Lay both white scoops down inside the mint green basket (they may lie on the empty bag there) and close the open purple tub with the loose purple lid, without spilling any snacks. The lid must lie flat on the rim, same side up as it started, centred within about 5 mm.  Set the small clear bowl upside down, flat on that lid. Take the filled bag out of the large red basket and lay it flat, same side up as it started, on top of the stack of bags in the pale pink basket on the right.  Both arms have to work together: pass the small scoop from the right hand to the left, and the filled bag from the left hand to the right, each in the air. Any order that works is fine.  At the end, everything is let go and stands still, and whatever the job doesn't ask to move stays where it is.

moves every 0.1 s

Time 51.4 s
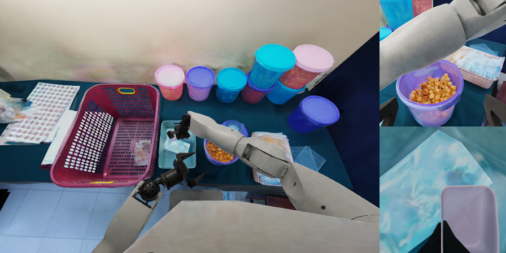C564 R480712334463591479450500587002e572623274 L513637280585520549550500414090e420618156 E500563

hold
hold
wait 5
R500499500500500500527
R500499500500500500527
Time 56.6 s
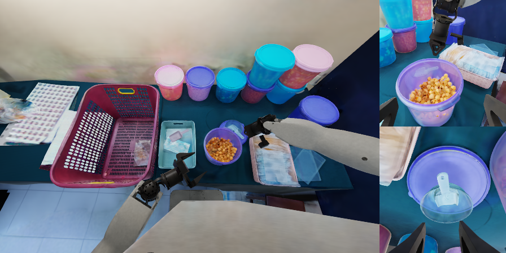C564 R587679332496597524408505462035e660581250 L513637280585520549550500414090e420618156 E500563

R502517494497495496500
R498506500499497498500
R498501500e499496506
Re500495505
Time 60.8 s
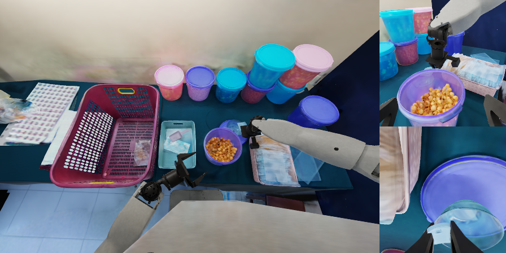C564 R591690335514598516401515498017e651590256 L514636280586508550550505414089e421618155 E500563

R499462512497526499490 L504500499506500495500e499500502
R496460514497525500490 L504500499506500496500
R492460511496524501490 L504500500506500496500
R492459509495524502490 L505499500506500495500
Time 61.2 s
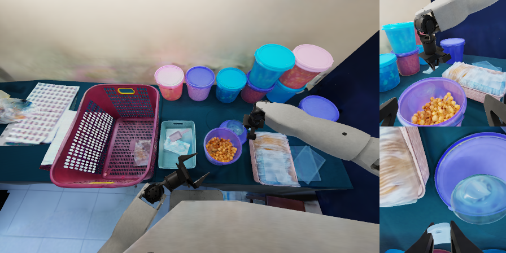C564 R591675339519598503408517534017e650589260 L515636279586498551551509414089e422619155 E500563

R489460502493524504490 L506500501506500494500
R487461498492523507490 L507500501506500494500
R483463491491522510490 L508500503505500494500e504506508
R481464486491521511490 L508499504505501494500e504507510
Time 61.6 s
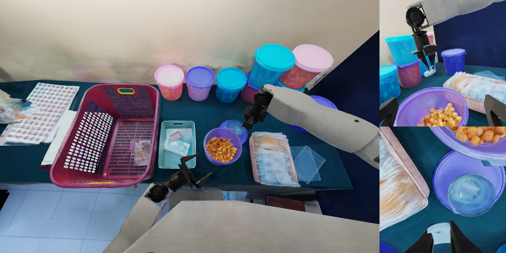C564 R583660337504599485422513562017e650587263 L519637279586487550551512415089e425621157 E500563

R479466480491519513490e511484496 L510499507503502494500
R481467477490519514490e515482491 L511500510501503494500
R484467478490518515490 L513499512498503495500
R482467480490518516490 L512500512495503498500
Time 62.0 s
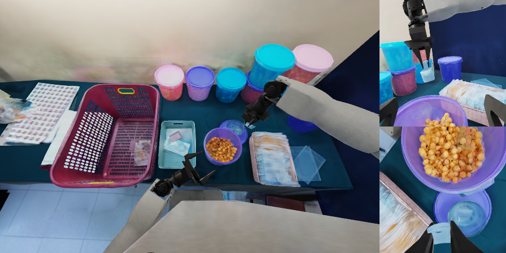C564 R573646328477594473440507579017e654583260 L523638283587482546548508413089e427625163 E500563

R481474477488516516490 L509500512493503500500
R482479475487515516490 L508499510493504500500
R484483477487513518490 L506499509493503500500
R486484478486512519490e511495482 L506499508493503501500
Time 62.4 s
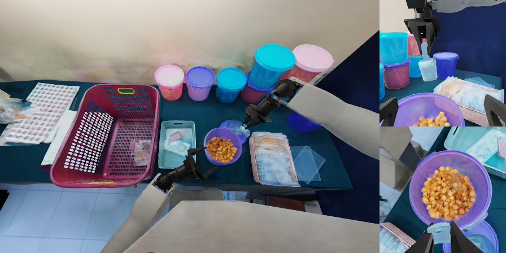C564 R564636319447577465455510589017e658582253 L525638287589487544545499410089e427628167 E500563

R488487481486510519490e508497484 L505499507493503501500
R489489484486508519490 L505499507494503501500
R488491485486508521490 L505499508494503502500
R488493485486508521490 L505499507493503502500
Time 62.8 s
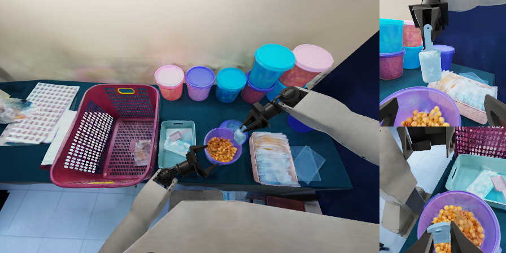C564 R558630313423550460462516591017e660583247 L527640290591494542541490409089e427630171 E500563

R489493484486507521490 L504498507493503501500
R488493484486507521490 L504498507493503501500
R489493487487507518490 L504499506494502502500
R491495488489506515490 L504498505495502501500
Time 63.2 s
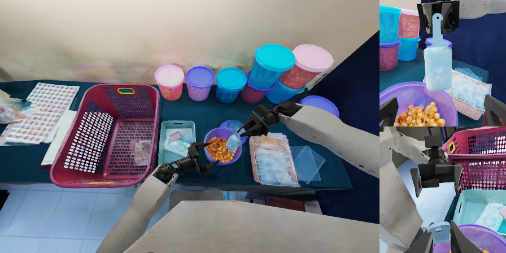C564 R553627307410518462466524591017e660587241 L529640292592500539539483409089e427631175 E500563

R494496492493504511490 L503498503497502500500
R496496495495503508490 L502498503498501500500
R497497498498501504490 L501498501
R499498500 L501498500
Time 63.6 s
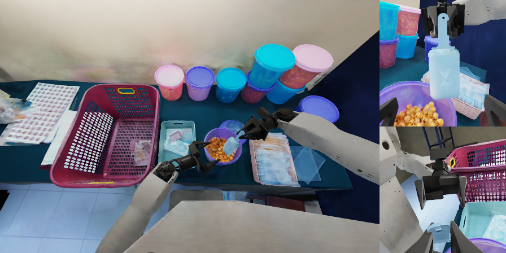C564 R552626305407508464467527590017e660589239 L529640293593502538538481409089e427632177 E500563

R500498501
R500498501
R500498501 L501498500
R500498501
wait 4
L512499504
L525500509
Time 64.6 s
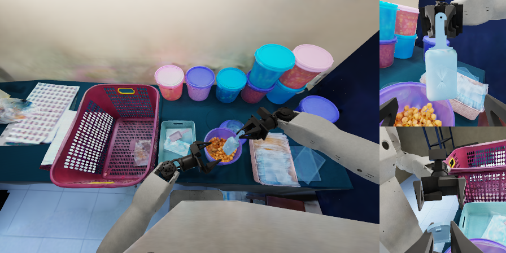C564 R552626305407508464467526591017e660589239 L532640293593502537537480409089e429633178 E500563

L532498513
L531497515
L528498515501499500495
L527499513500499500495
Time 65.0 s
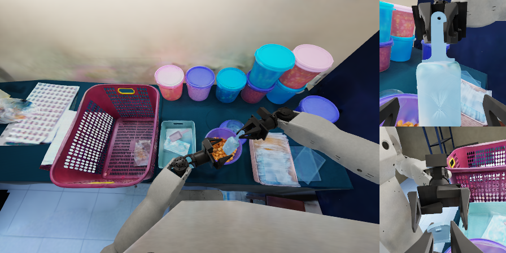C564 R552626305407508464467526591017e660589239 L544640298593501537537479409086e438637184 E500563

L521499511500500500490
L516498508501500500491
L508499506501500501490
L503499502500500501490
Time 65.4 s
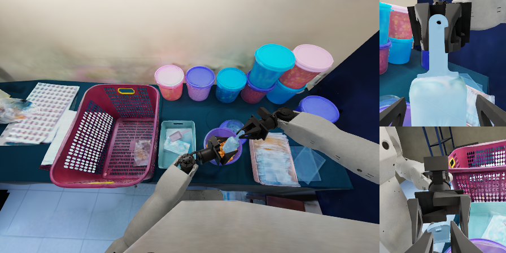C564 R552626305407508464467526591017e660589239 L550639301593501537537479409070e443639187 E500563

L500500501500500500490
L499500500500499500490
L499500501500499500490
L499499500500500500490
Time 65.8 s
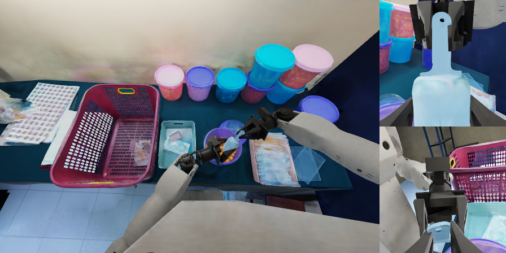C564 R552626305407508464467526591017e660589239 L550640301593501538537479410054e443639187 E500563

L500499500501500500490
L500499499501500500490
L500498500500500500495
L500498500500500500495
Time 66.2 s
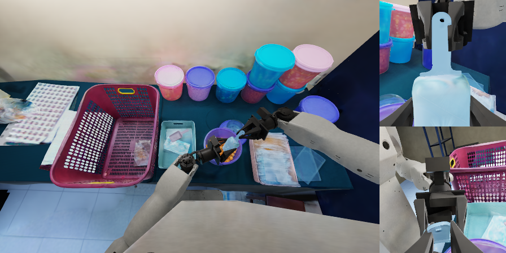C564 R552626305407508464467526591017e660589239 L550640301592501538537480410054e443639187 E500563

L500499500500500500495
L500499500500500500505
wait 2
R500499500499500500529
R500499500500501500529
R500499500500500500525
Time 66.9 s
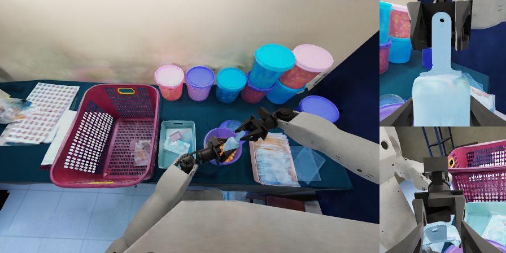C564 R552626306407508464467526591042e660589239 L550640301593501537537480409054e443639187 E500563

R500499499500500500506
hold
hold
hold
R517497506
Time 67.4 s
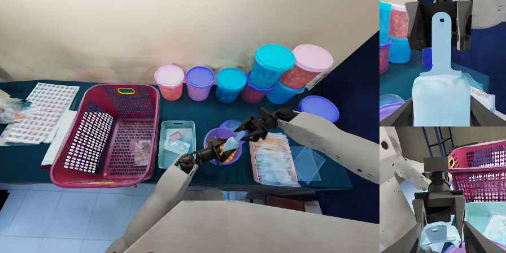C564 R552626306407507464467526591045e660588239 L550640301593501537537480409054e443639187 E500563

R533496513
R526498512
R512499507
R500497499
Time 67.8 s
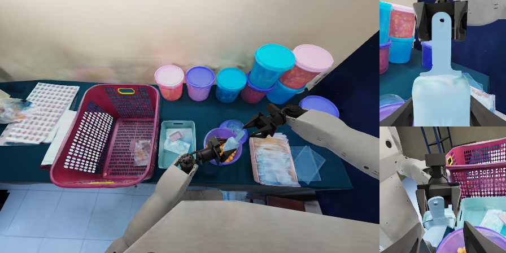C564 R561626309407509465468526591045e661586239 L550640301593501537537480409054e443639187 E500563

R497498498
R499499499
hold
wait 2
R507505507506497497491 L485501511500493501500
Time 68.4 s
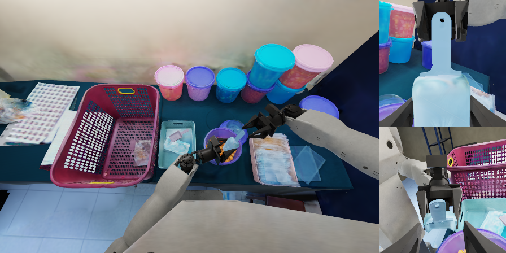C564 R561626309407509464467525591043e661586239 L549640302592502539539480410054e443639187 E500563

R514512515513495493491 L469503522500486501500
R520516525519494489495 L454505531499480502500
R523516528522492488500 L450505533499478501500
R525516530523492488500 L449510531498477502500
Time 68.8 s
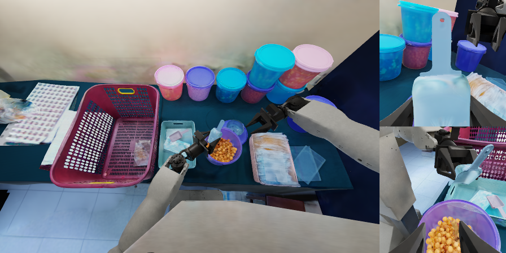C564 R569634317415533460459506591035e659586244 L530643316577505564564480425054e444638181 E500563

R524517530522492488500 L448516528496476503500
R524518529522492487500 L452531517490478505500
R523518529523492488500 L456541509486480506500
R523517529523492488500 L463550498483483508500
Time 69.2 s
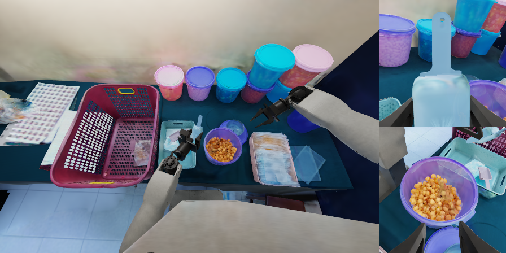C564 R579643328428560465447485584035e658585249 L509656323552521583585478452054e450637174 E500563

R524518528522492488500 L466555492481485508500
R524517528522492488500 L468558489481486508500
R524518528522492487500 L467557490481486508500
R524518527522492487500 L468556490480486507500
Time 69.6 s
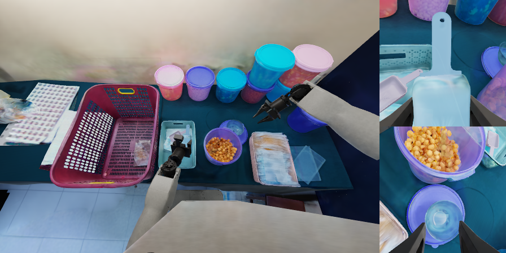C564 R590652339445581481434471569035e657585250 L495680320530549582595480478054e457636171 E500563

R524518527522492488500 L468555491481485507500
R524522525521492488500 L474554489480489509500
R524527521520491488500 L481553486479494510500
R518544509518490489500 L493537486481504512500
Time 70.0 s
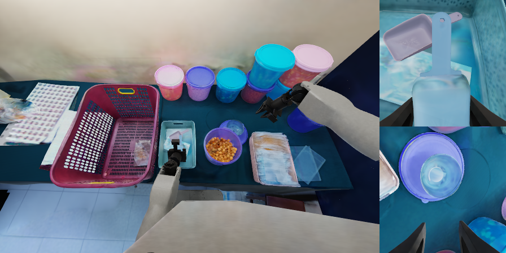C564 R600661351461592505420464549035e657587249 L485703313511575565599490494054e463637173 E500563

R511559499515489490500 L502525484483512513500
R503562487508490493500 L506518489489511508500
R496556482503492496500 L500519496494506505500
R495537486501496498500e495506500 L496516499497502503500
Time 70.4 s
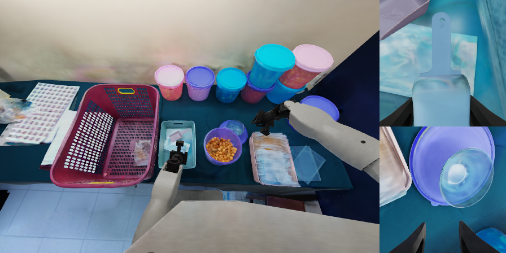C564 R601684347469594511412467534035e654593246 L486712309510584553599499484054e459639178 E500563

R497524491500498499500e498500502 L499510499
R501505503 L500503500e493499502
R503495509 Le493499502
R503494506
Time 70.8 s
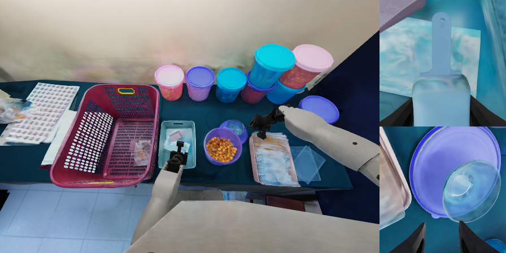C564 R599688345468594510411467532035e654594247 L486713310509585552599500483054e457639179 E500563

R502497502
R502498501
R502499501
R502499501
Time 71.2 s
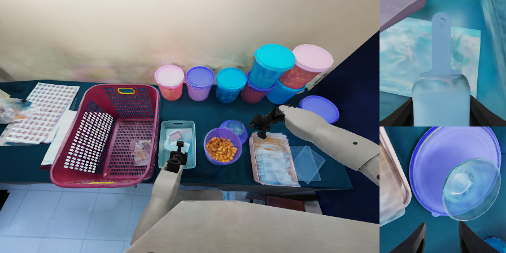C564 R599688346468594511411467532035e654594247 L486713310509585553599500483054e457639179 E500563

R500498500
hold
hold
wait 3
L500499499500500500522
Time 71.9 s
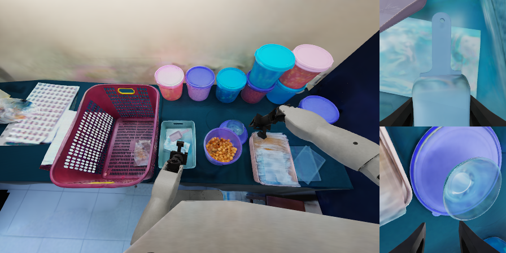C564 R600688346469594511411467532035e654594247 L486713310510585552599499483057e457639179 E500563

L500499500500500500522
L501498501500500500514
L502496502
L502496501
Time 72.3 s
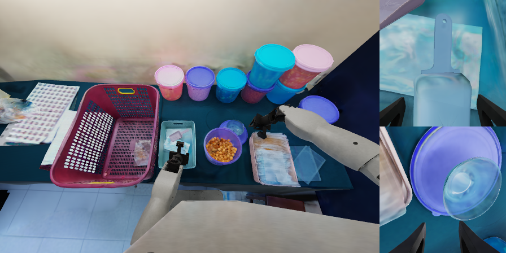C564 R600688346469594511411467532035e654594247 L486714309509585552599500483074e457639179 E500563

L501497501
hold
L502481501
L503464502501500499500
L510449511504501497500
L515446515504502495500
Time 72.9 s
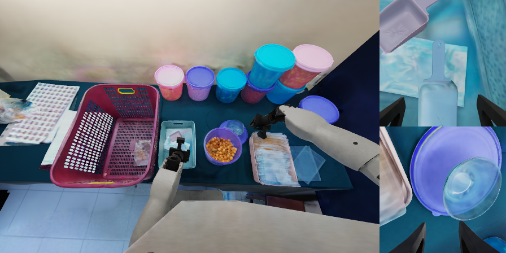C564 R600688346469594511411467532035e654594247 L488700312512584553598498482074e457639179 E500563

L517449518504502494500
L518453519504501494500
L519454520504502494500
L520455518504503494500e477503521
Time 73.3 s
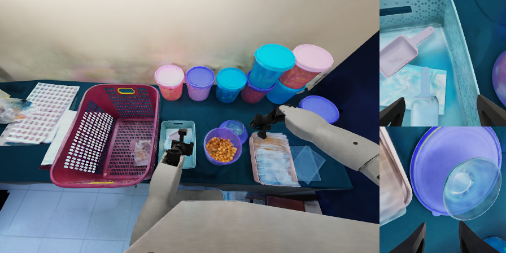C564 R600688346469594511411467532035e654594247 L496683318520580557597490479074e457640182 E500563

L517455514504505495500e449501528
L511454511505507496500e436498532
L501448501507513499516e423490528
L503442490508521498516e415482526
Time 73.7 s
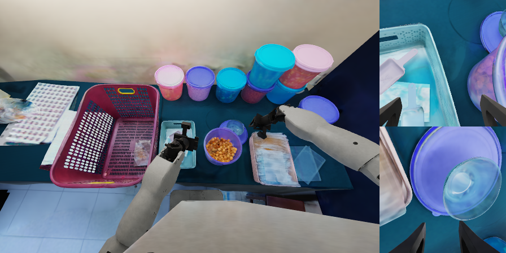C564 R600688346469594511411467532035e654594247 L501667320531575558594485469085e439639191 E500563

L502446474508527499509e402470523
L497449464508530501500e389456524
L495449455509534502500e379442528
L494446447510539502500e371428533
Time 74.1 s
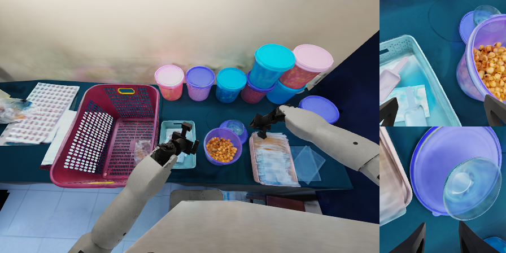C564 R600688346469594511411467532035e654594247 L502657314543572555586487450090e419633195 E500563

L492441441511543502500e367413538
L491437434511547503500e365399543
L491438429510548503500e371392544
L490439427510548504500e378387544
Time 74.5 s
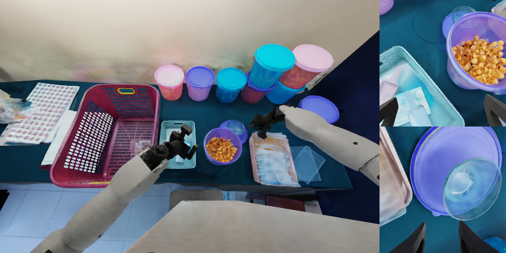C564 R600688346469594511411467532035e654594247 L502648307554568550574491433090e400623201 E500563

L490443430509545504500e391391541
L490449434508542504500e404396538
L490457443506535504500e421409531
L490466452505529504500e437424525
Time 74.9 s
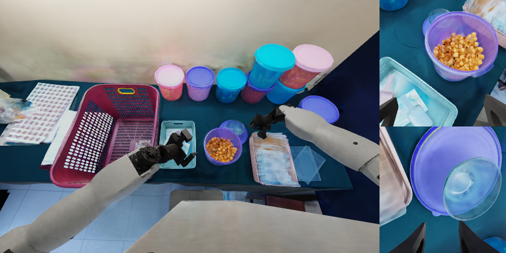C564 R600688346469594511411467532035e654594247 L502640298564566540556495417090e384609207 E500563

L490475462504522503500e452439519
L491482473503515503500e467455513
L493490485502509503500e481471508
L496496497501503502500
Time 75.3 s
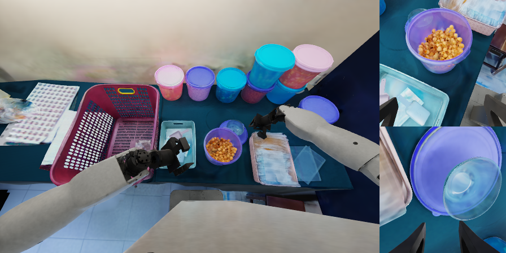C564 R600688346469594511411467532035e654594247 L500634289568567530541499409090e373595211 E500563

L500498502
hold
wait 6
R501496496506503499500
R501492492512506498500
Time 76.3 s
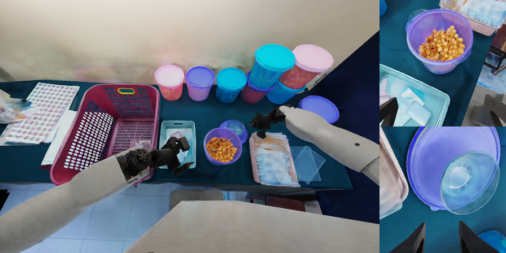C564 R599686347470593519412465533035e654593246 L500634289568567530541499409090e373595211 E500563

R498504488506507499500
R496519489500508500500
R490527498496509501500
R481528500494507503500
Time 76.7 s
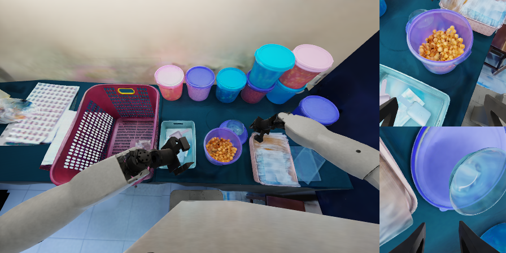C564 R600692344473594522417466543035e655595242 L500634289568567530541499409090e373595211 E500563

R479527503494506503500
R483526504494506502500
R488521504496504501500
R490517504
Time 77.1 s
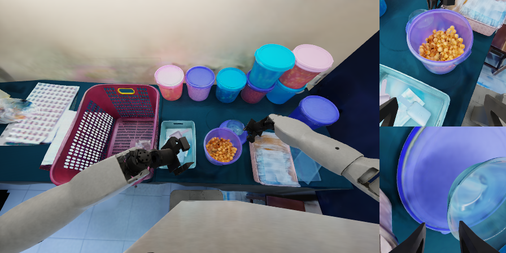C564 R595703345473595518420468551035e648602246 L500634289568567530541499409090e373595211 E500563

R491515505
R492515505
R496509503
R495502501
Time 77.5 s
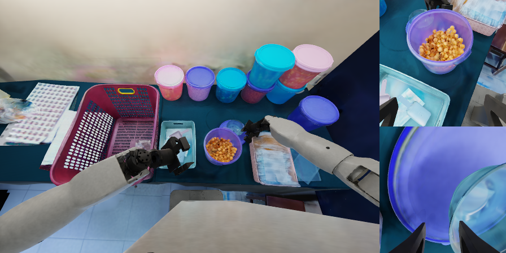C564 R594708346473595518421468552035e644605248 L500634289568567530541499409090e373595211 E500563

R496498501
R498498501
R499498501
R499498501
R499498501
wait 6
R500499500500500500465
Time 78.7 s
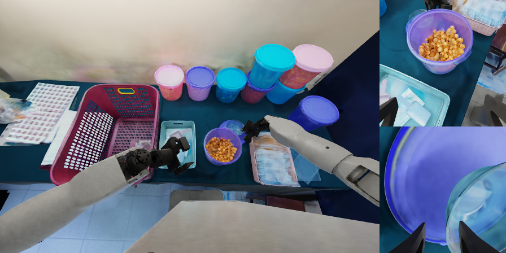C564 R593708347473595518421468552028e644605248 L500634289568567530541499409090e373595211 E500563

R500499500500500500465
R500499500500500500480
R500499500500500500495
R501499500500500500495
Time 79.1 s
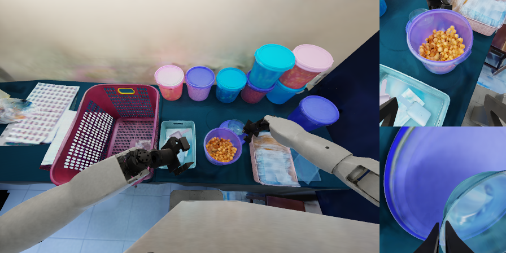C564 R593708347473595518421468552006e644605248 L500634289568567530541499409090e373595211 E500563

R500499500500500500495
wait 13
R510490504500502500495
R518482508500505500495
R530482514501509501495
R545484520501513500495
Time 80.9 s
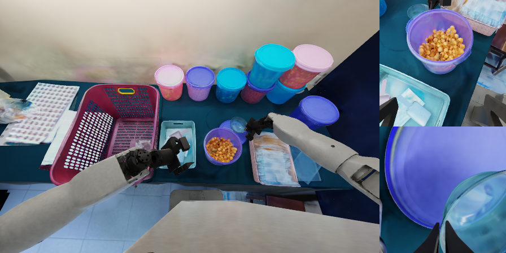C564 R598703350473594520425466557006e646603248 L500634289568567530541499409090e373595211 E500563

R550492520500515499495
R547498518500516499495
R544501517500516499495
R543501517500515500495
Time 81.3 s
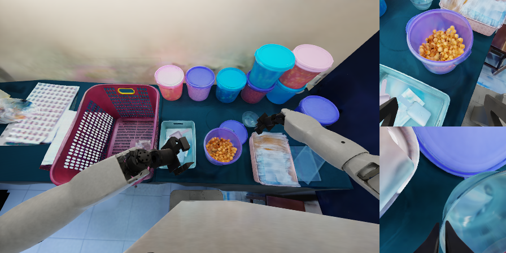C564 R618702357479595525439468572006e647602248 L500634289568567530541499409090e373595211 E500563

R540503518500515500495
R538505519500515500495
R520512511500509500495
R504517504500504501495
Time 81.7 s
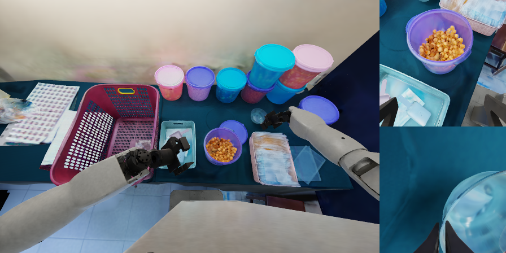C564 R632705363484595529452468582006e644603251 L500634289568567530541499409090e373595211 E500563

R496512501
R494508499
R498502499
hold
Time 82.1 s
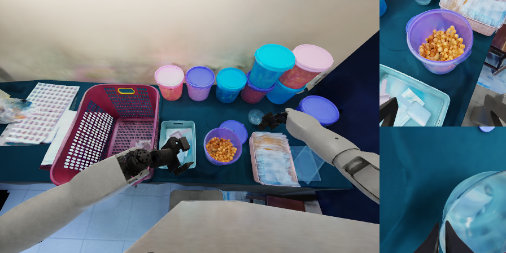C564 R629709363483594528453467582006e642605252 L500634289568567530541499409090e373595211 E500563

hold
R502499499
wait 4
R500499500500500500517
R500499500500500500517
R500499500500500500514
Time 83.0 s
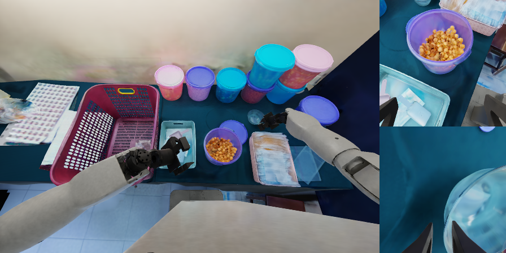C564 R629709363483594528452467582021e642605252 L500634289568567530541499409090e373595211 E500563

hold
hold
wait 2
R502491497
R503482495
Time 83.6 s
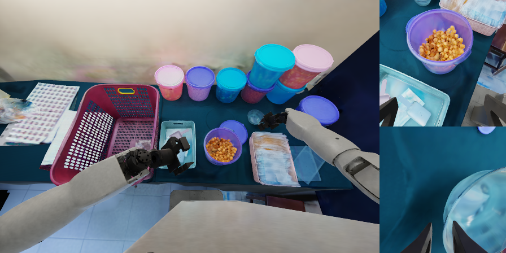C564 R629707363483594528452467581022e643604252 L500634289568567530541499409090e373595211 E500563

R506476494
R510476494
R507487495
R503496496
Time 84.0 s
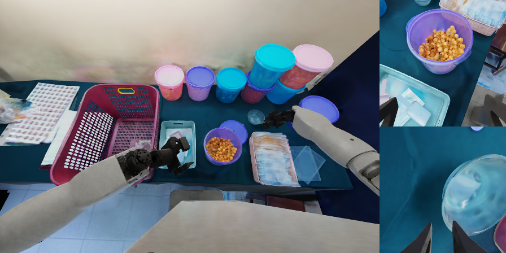C564 R632700362484594529452467581022e648600248 L500634289568567530541499409090e373595211 E500563

R500500498
R498500499
R498500499
R498500499
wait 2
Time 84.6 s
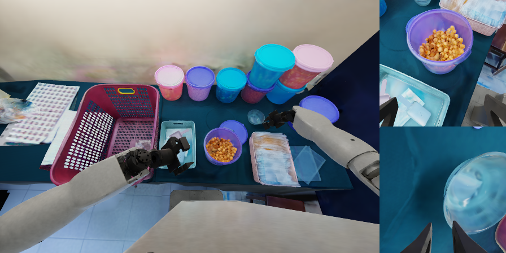C564 R632700361484594529453467582022e648600248 L500634289568567530541499409090e373595211 E500563

hold
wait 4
R499480499498500499500
R499462498496500499500
R479454504495500500500
